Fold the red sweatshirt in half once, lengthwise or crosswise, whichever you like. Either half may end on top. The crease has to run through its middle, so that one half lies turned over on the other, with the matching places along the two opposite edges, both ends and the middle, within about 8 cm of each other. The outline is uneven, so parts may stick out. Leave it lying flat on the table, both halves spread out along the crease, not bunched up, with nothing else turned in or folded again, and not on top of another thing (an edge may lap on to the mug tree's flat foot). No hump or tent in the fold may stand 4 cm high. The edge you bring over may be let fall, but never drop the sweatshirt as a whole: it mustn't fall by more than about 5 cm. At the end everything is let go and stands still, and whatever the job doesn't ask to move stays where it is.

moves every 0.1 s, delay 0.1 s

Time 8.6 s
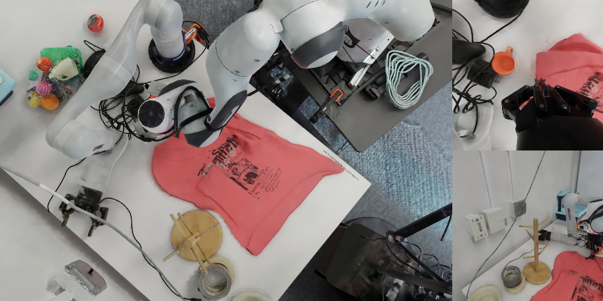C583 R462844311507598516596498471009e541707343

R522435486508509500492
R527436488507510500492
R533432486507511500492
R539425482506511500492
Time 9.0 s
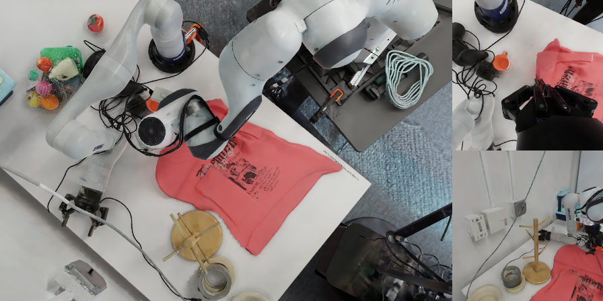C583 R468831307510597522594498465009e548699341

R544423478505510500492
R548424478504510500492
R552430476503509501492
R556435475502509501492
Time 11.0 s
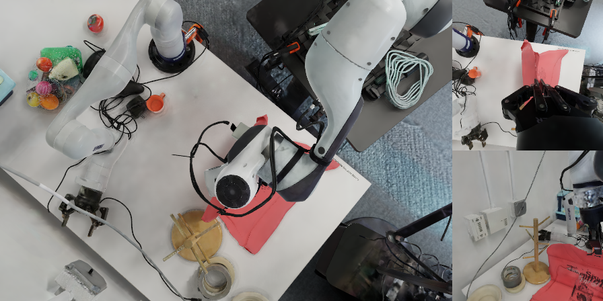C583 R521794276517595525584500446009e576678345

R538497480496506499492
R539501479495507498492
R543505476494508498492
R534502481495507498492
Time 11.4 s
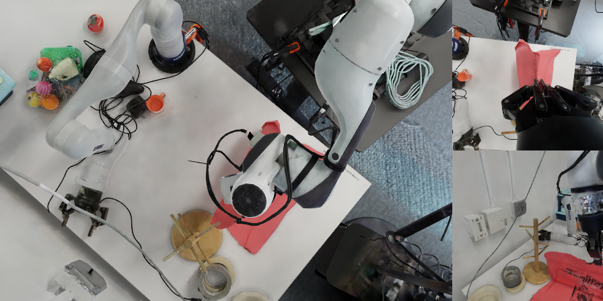C583 R531797270519595523582497443009e578678344

R534506481495506498492
R533511480494506498492
R536517477494507498492
R529513481495506499492
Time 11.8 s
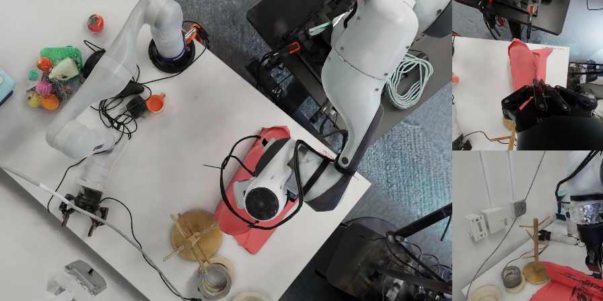C583 R541802265522596519580493440009e579678343

R528518481496506499492
R527522480495507498492
R529528478495507498492
R523521482496506498492
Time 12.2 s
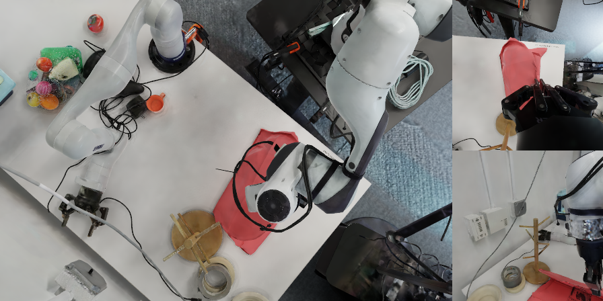C583 R548809262524596515578490438009e579680340

R522524482496506499492
R522526481496507499492
R525530479495507499492
R521522483496506500492
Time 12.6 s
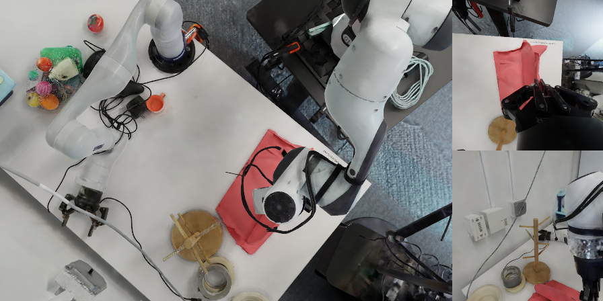C583 R554818258526596512576488436009e578682336

R520524483496506501492
R520526483496507501492
R521531481496508502492
R517524484496507501492
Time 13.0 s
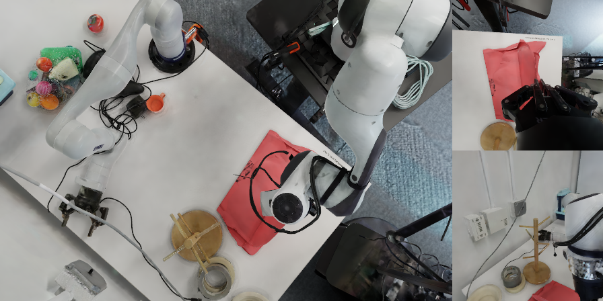C583 R560829255525596509574487434009e577686331

R518526483496507503492
R517529483495508504492
R518531483495508505492
R516525485496507504492
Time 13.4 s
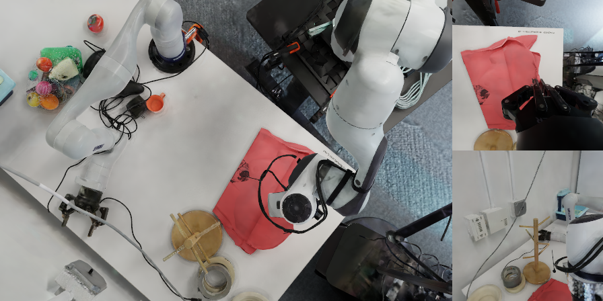C583 R564838252522597506572488432009e577690327

R513522487496507505492
R509518488497506506492
R506515490497506507492
R504513491498505507492
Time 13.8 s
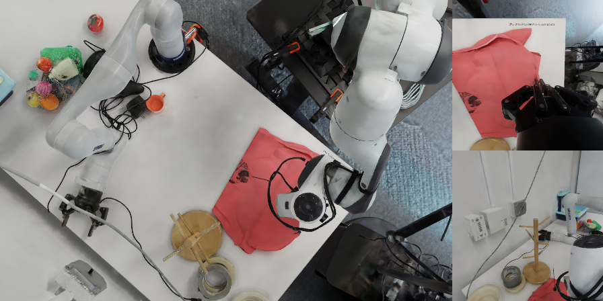C583 R568846250518598502570489430009e578694322

R503510492498504506492
R501507493498504506492
R500505494498503505492
R499504494499503505492
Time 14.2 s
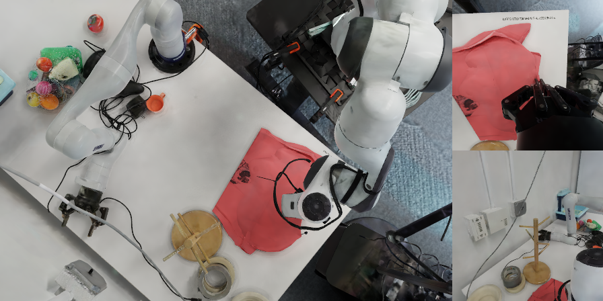C583 R570851249514599501569491429009e580697319

R499503494499503505492
R499503494499503505492
R499501494498503504492
R498498494498503504492
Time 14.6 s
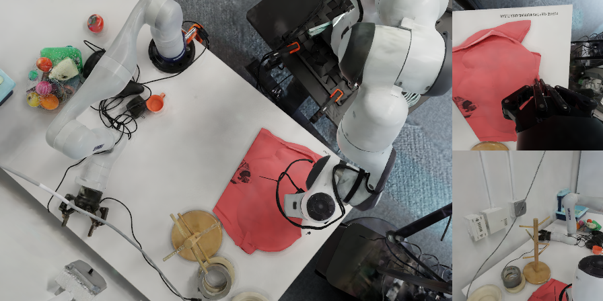C583 R570853249512599501569492428009e581698317

R497496495499503503492
R497494495499502503492
R497494495499502502492
R497494495499502502492
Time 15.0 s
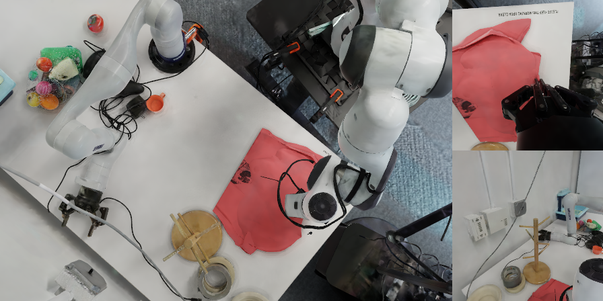C583 R570854249511599501569493428009e582698317

R497494496
R498494497
R499494497
R499495498
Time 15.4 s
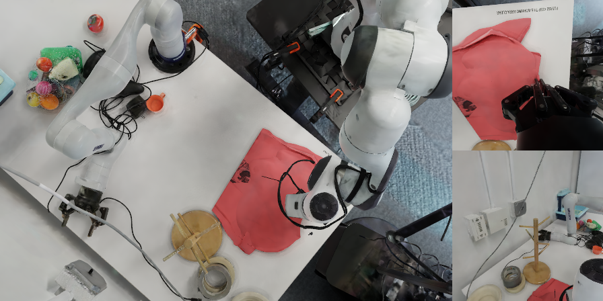C583 R570853247509600499568493427009e583698317

R500496499
R500498501
hold
R501500502
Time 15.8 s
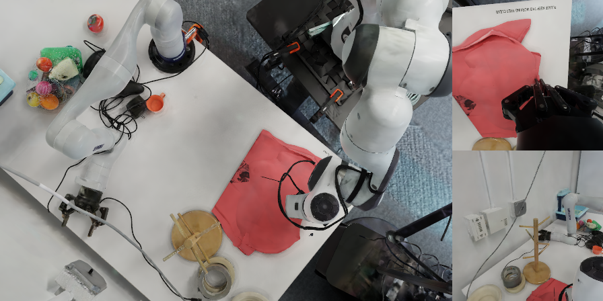C583 R569852247509600499568493427009e583698317

R501500502
R501500502
R501500502
R501500502
R501500502
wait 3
